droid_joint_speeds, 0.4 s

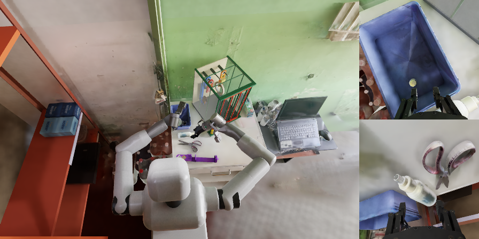R joints 78 54 -80 -94 -126 -53 -43, 464 -134 77, 14 49 -86, -90 43 10, 53. L joints -77 8 75 -71 -128 46 65, 556 -56 73, 45 -21 -87, -35 -94 5, 29. Camera -133 -25 1241, 52 -1 -85, -5 -100 -1

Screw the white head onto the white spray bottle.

[0.20, -0.06, -0.25, -0.05, -0.29, 0.23, -0.13, 0.26, -0.03, -0.09, 0.03, 0.20, -0.10, 0.03, 0.07, 0.59]
